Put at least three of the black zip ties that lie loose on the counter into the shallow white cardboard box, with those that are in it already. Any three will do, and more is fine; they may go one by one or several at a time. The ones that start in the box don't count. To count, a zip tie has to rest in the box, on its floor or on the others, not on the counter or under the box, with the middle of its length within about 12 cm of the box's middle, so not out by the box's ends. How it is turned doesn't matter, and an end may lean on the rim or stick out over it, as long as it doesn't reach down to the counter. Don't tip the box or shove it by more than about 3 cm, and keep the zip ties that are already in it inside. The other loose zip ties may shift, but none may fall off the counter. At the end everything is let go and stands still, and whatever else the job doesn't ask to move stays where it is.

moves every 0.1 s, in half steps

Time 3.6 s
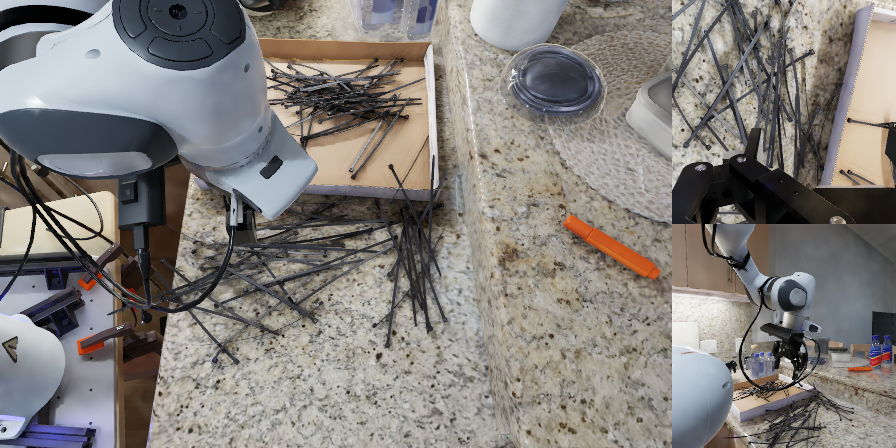C562 R478631331492597524491476597088e378521284

R514506497500490498500
R525512493497478497500
R560528483496450491500
R592542472493426487500
R621556465491408486500
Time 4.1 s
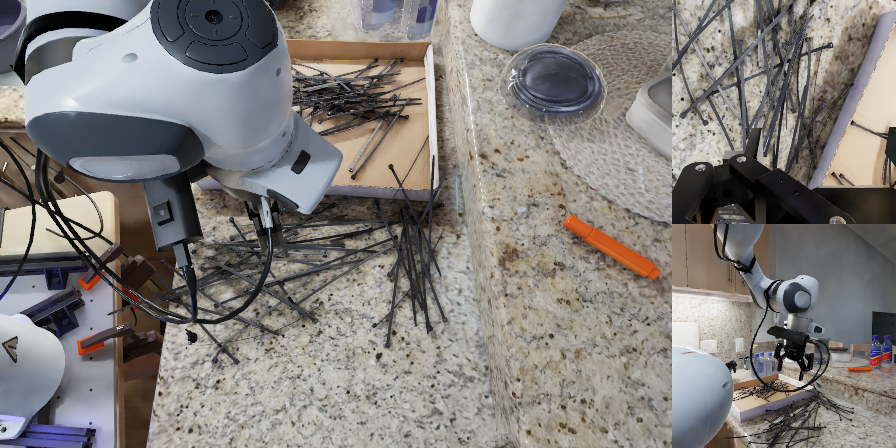C562 R484634328491598520466478592088e385521286

R638566464490398484500
R646572464488392484500
R648574466488390482500
R648572466488388482500
R646568466488388482500
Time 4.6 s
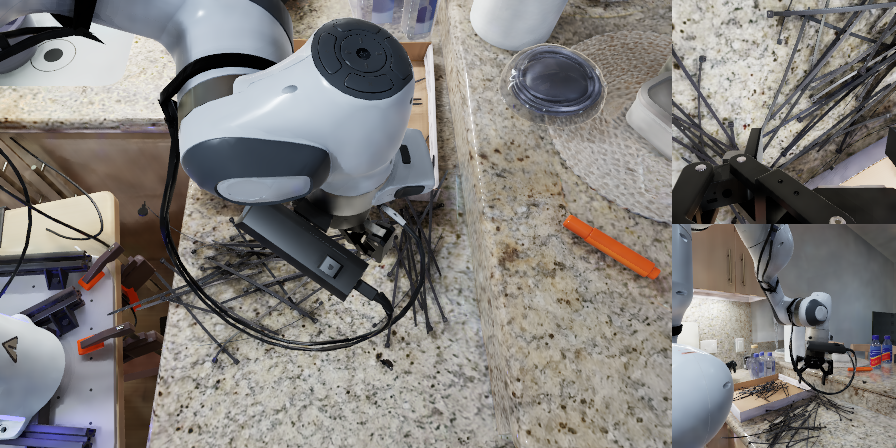C562 R507646321492599508415489551088e408525292

R644570465489388480500
R643574463489388480500
R631580463491414486500
R621584465494440489500
R595572475494466493500
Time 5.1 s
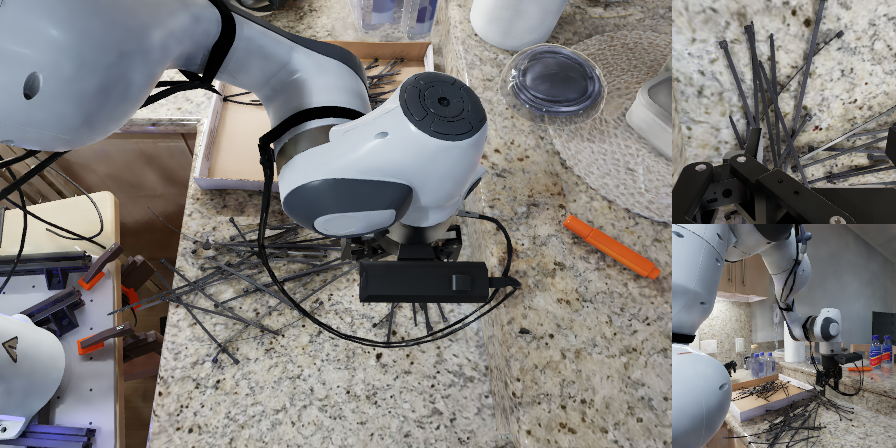C562 R528660315499600501400499499088e427534297

R574558484497480495500
R549532491497488497500
R532512497499492496500
R520498500499494496500
R514494499
